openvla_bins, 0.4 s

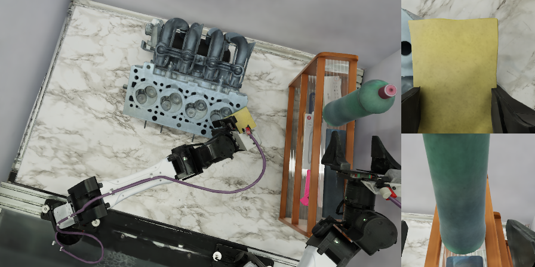R 351 14 664, 10 -99 0, 99 10 0, 87. L 107 -23 928, 67 -52 54, 48 85 22, 57. Camera 1072, 0 -14 -99

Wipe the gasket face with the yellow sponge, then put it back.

128 128 128 128 128 128 255 91 118 130 127 129 129 152
